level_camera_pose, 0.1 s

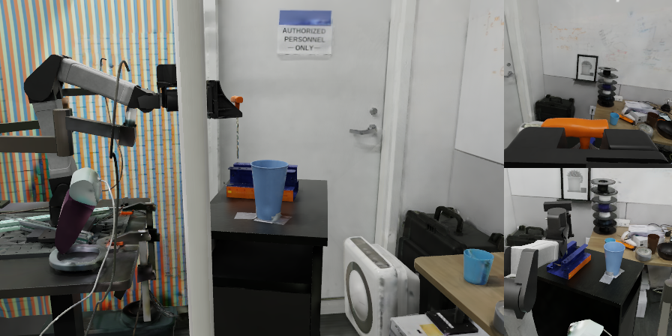R -40 127 1197, 95 0 32, 32 -4 -95, 9. Camera 359, 0 23 97, 100 0 0
R490532549595500532532496405009

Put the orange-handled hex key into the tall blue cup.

R492529547595501530530497405000
